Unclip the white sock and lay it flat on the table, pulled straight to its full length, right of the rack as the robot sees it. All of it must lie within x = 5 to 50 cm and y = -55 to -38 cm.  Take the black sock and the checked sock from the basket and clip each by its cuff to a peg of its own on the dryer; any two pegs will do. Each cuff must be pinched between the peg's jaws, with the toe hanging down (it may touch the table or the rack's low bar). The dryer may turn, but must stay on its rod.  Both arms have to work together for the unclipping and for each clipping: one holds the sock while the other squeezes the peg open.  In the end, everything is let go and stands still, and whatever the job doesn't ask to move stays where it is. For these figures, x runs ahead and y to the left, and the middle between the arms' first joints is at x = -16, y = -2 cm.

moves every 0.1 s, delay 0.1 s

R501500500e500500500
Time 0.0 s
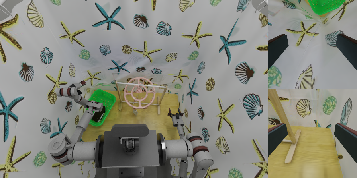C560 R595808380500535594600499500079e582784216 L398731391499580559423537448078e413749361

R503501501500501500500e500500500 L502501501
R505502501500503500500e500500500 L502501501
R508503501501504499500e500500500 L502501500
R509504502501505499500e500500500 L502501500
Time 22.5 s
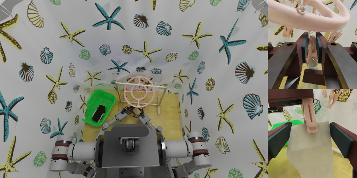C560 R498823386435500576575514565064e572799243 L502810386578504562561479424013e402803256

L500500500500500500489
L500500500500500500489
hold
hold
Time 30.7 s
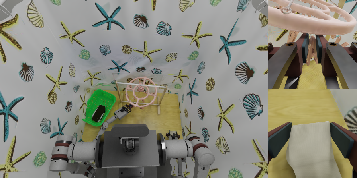C560 R598854339522564573597491479064e573765199 L501802387578503562561479424012e404803256

R505493551497499501500e500542540
R503491546498499502500e500536539
R502490540498499502500e501529535
R501490532498499502500e501523530
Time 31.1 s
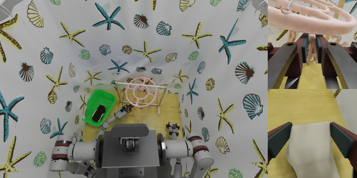C560 R600853360519569570598492481064e573782216 L501802387578503562561479424012e404803256

R500491524e500516522
R500494514e500509513
R500497506e500503505
R500500501
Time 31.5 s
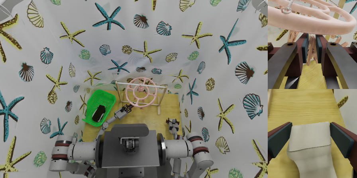C560 R599850366518570569598493481064e573788223 L501802387578503562561479424012e404803256

hold
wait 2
R501504504498499500500e504505507
R503513514493499500500e506517527
R506520527489499500500e507528550
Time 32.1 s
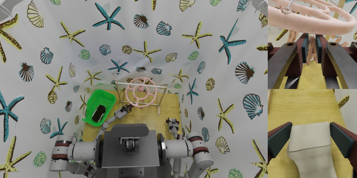C560 R599852367518572567598493482064e574790227 L501802387578503562561479424012e404803256

R508519537487499501500e508532567
R510513539487500501500e509528573
R509504535489500501500e508520565
R506499523493500501500e506511544
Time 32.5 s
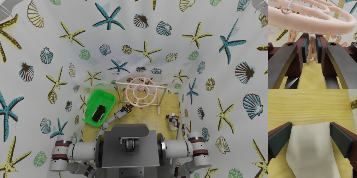C560 R602860381516585550598490485064e576801251 L501802387578503562561479424012e404803256

R503498511e502504518
R501498504
hold
hold
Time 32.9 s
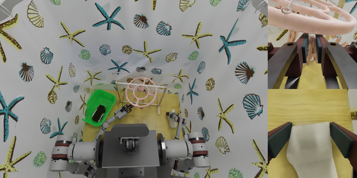C560 R603859385516586548598490485064e577803260 L501802387578503562561479424012e404803256

hold
hold
L504502499e499500502
L515507497498500501490e499500504
L528509493497499502490e501500506
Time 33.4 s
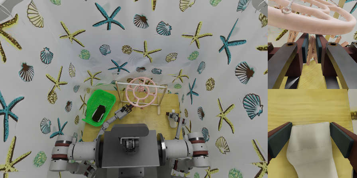C560 R603859385516586548598490485064e577803260 L503803387578504562562479424012e404803256

L538504487e502500506
L541497481502501500490e503500506
L537492480503502499490e502500505
L525493485e501500504
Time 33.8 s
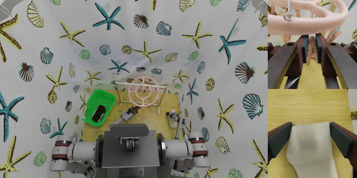C560 R603859385516586548598490485064e577803260 L517803382578505563562478425012e404804258

L511497493e501500502
L502500498
hold
hold
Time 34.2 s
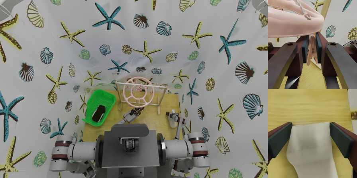C560 R603859385516586548598490485064e577803260 L522802379578504562561479424012e405804259

hold
hold
L500500500501500499537e496501504
L500500500501500499537e496501504
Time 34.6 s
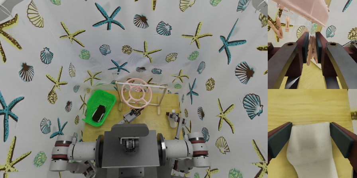C560 R603859385516586548598490485064e577803260 L522802379578504562561479424014e404804259

L500501500500501500532
L500500500500500500513
hold
hold
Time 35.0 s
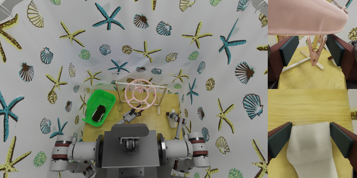C560 R603859385516586548598490485064e577803260 L521802380578503562561479424048e403804260

hold
hold
hold
hold
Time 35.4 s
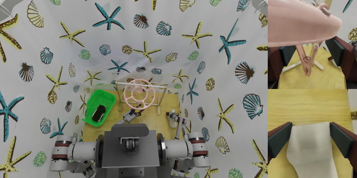C560 R603859385516586548598490485064e577803260 L521802380578503562561479424048e403804260

hold
hold
hold
L498501500e500500499
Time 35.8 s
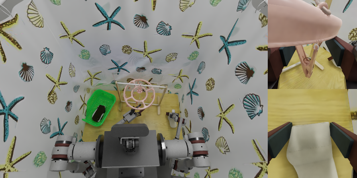C560 R603859385516586548598490485064e577803260 L521802380578503562561479424048e403804260

L493505500499500501500e500499494
L486510499498499502500e500498487
L479513497497498503500e499497480
L474517493497498504500e499495474
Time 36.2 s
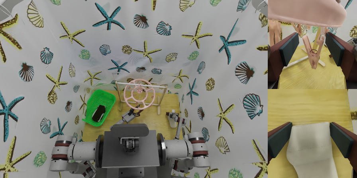C560 R603859385516586548598490485064e577803260 L516806379578507563563480425048e403803255

L469518489498498504500e499494470
L466518486498499504500e498492466
L464516482498500504500e499490465
L462512479500500504500e499488463
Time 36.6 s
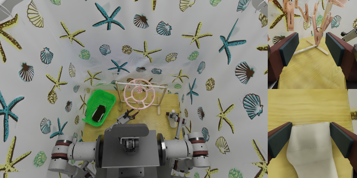C560 R603859385516586548598490485064e577803260 L503813373576514563564483426048e403800242

L462509476501500503500e499486462
L463504475502501502500e500484463
L464500475504501502500e500484466
L466496476505500502500e500483468
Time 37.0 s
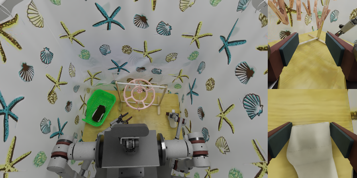C560 R603859385516586548598490485064e577803260 L490815363577515562564488424048e403795229

L469493477505500502500e500483471
L473491480506501502500e500485475
L477491484506500502500e500487480
L483493488504500501500e500490485
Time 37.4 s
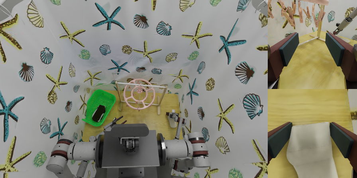C560 R603859385516586548598490485064e577803260 L478811354577512562563498422048e403789218

L491496492e500494491
L496499498e500497497
hold
hold
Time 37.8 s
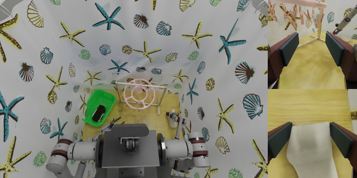C560 R603859385516586548598490485064e577803260 L475810351577510562563500422048e403786215

hold
hold
R500500500500500500514 L500499500501500500530
R500500500500500500514 L500500500501500500531
R500500500500500500511 L500500500500500500522
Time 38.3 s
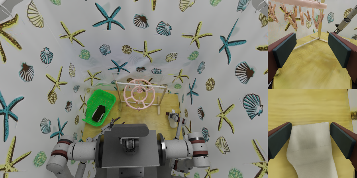C560 R603859385516586548598490485070e577803260 L475809351577510562563501422064e403786215

L500500500500500500506
hold
hold
hold
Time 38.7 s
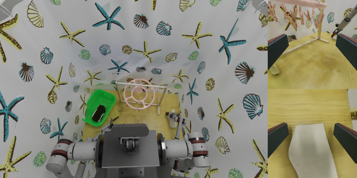C560 R603859385516586548598490485076e577803259 L474810351577510562563500422078e403786215

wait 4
R498482496507499500500
R495464493514499499500
R492467481515499499495
R489474474516499500495
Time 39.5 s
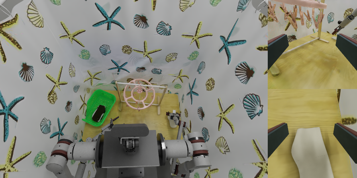C560 R603849383516578560598491485076e577800249 L475810351577510562563500422078e403786215

R488478470516499500493
R487478470516498500493
R487478470515498500493
R488478470515499500493
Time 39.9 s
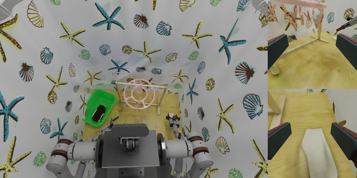C560 R597836372514558580599496485066e579786220 L475810351577510562563500422078e403786215

R487478471516499500493
R487478471515498500493
R493490481508499501493
R498501493501499500493
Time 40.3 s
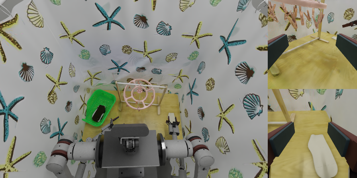C560 R593828361512541590599500486057e583773204 L475810351577510563563500422078e403786215

R500500500500500500493
R500499500500500500493
R500500500500500500494
hold
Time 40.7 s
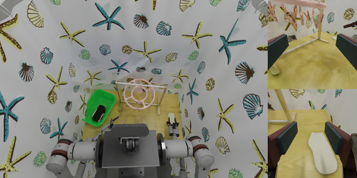C560 R593828361512541590599500487048e584772203 L475810351577510562563500422078e403786215

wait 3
R499500501e499501501
R496499504503500498500e498502502
R492497509506499497500e497505505
R486496513508497495500e496508507
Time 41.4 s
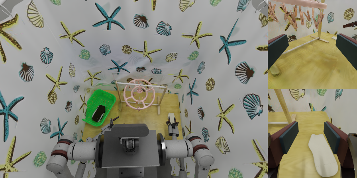C560 R592827363513537592599498487047e583772203 L475810351577510562563500422078e403786215

R479493516511496494500e494510509
R469492516512494494500e493511511
R459490516514492494500e492512512
R449486514516490494500e492513514
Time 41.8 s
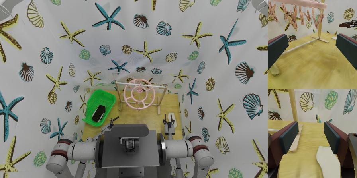C560 R581823369508520598599491493047e581776207 L475810351577510562563500422078e403786215

R438485510517487495500e492513515
R428483505517485496500e491513515
R423483498517483497500e491512515
R420483491516482498500e492511515
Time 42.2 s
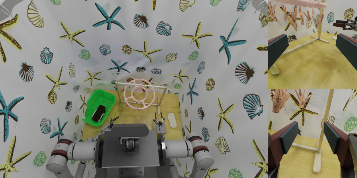C560 R554816371488494599598484511047e577781213 L475810351577510563563500422078e403786215

R421485485515482498500e492510514
R426487479513482499500e493509514
R435489477511483500500e494508512
R447491477509485501500e495507510
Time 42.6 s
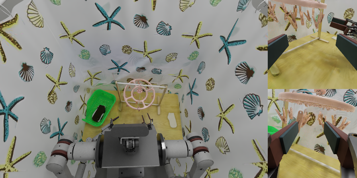C560 R522809363463474589592478532047e574785218 L475810351577510563563500422078e403786215

R462494482507489501500e496505508
R478497489504494500500e498503505
R491499496e499501502
R498500499
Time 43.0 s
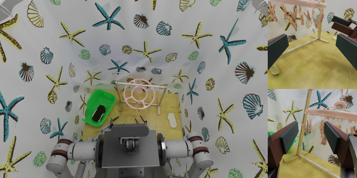C560 R508807356451466580587476543047e573787221 L475810351577510563563500422078e403786215

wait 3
L501500500e501501501
L505499502500503501500e501505507
L509498504499507502500e500513518
L511499508499510503500e500518528
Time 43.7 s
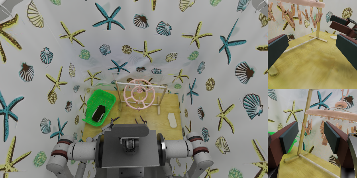C560 R508807356451466580587476543047e573787221 L476810351580511560560500420078e403788217

L512501510499512505500e500522537
L510504514497513507500e500524545
L504508518495513511500e500525553
L495511523493511514500e500524560
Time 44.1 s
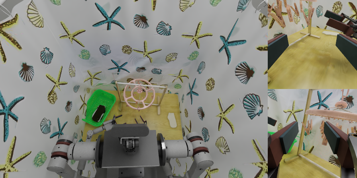C560 R508807356451466580587476543047e573787221 L480813355588524540542499409078e403797236

L485512529491508517500e500521565
L474513536490504520500e500517570
L463510542489499522500e500512573
L453504546488493522500e500506575
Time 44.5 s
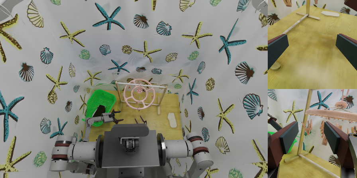C560 R508807356451466580587476543047e573787221 L472819366581551528536494407078e402804260

L444495549488488522500e500500575
L438487548488484522500e500495574
L435478546490480520500e500489571
L436470540492477518500e500486564
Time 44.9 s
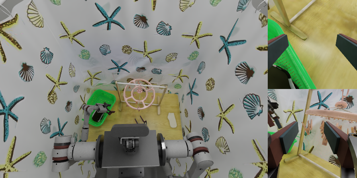C560 R508807356451466580587476543047e573787221 L446818384554579528557490418078e402804290

L440465533493476515500e500483558
L447464526495476512500e500482551
L454465518496478509500e500482543
L464469512497482506500e500484534
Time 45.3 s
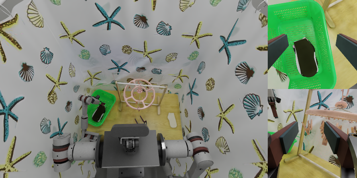C560 R508807356451466580587476543047e573787221 L421805395525591532583497445078e401797312

L475476508498486504500e500487525
L486486504499492503500e500492514
L495495502e500497505
hold
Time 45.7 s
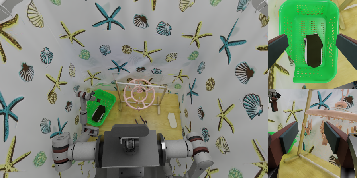C560 R508807356451466580587476543047e573787221 L412796397514593533592500460078e401793322

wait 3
L501504502499499500500e500500499
L504517507495497500500e500500500
L507535511491495501500e500500500
L508550513487492502500e500499501
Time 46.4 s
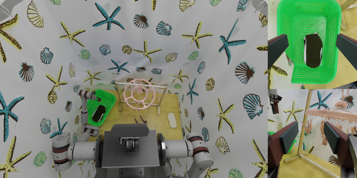C560 R508807356451466580587476543047e573787221 L413802399513595529593498463078e401792322

L507560510485490504500e500499502
L505566506484490505500e500499502
L501567500485490505500e501499502
L498560496487491506500e501499501
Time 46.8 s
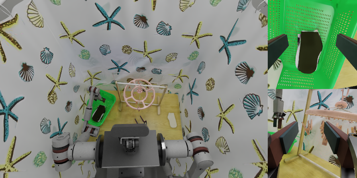C560 R508807356451466580587476543047e573787221 L415827403506599509598496478078e401792323

L496548493490493505500e500499501
L496529494494496503500e500500500
L498511498498498501500e500500501
L500502500
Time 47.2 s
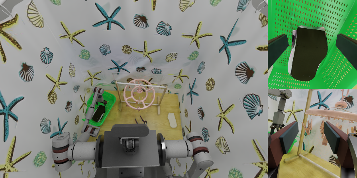C560 R508807356451466580587476543047e573787221 L414844402500600497599500487078e401792323

hold
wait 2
L500509500e500501498
L499526499500499500500e500504493
L498529498499498501500e500504492
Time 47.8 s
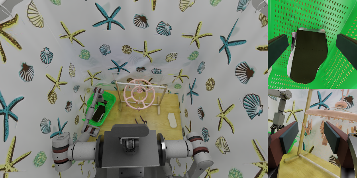C560 R508807356451466580587476543047e573787221 L414848403500600498599500488078e401792322

L499516497e500502496
L500503499
hold
hold
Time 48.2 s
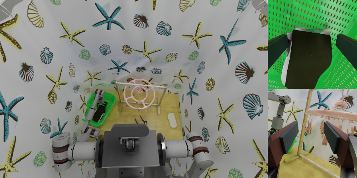C560 R508807356451466580587476543047e573787221 L414853401499600496599500490078e401793321

hold
L500501500
L500502500
L500503500
L500503501
L499502501
L500501500500500500495
L500500500500500500495
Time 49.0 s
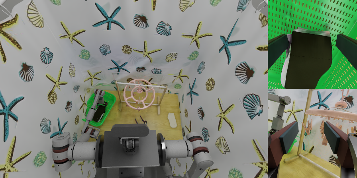C560 R508807356451466580587476543047e573787221 L414854402499600496599500490078e401793321

L500500500500500500495
L500500500500500500493
L500500500500500500493
L500500500500500500493
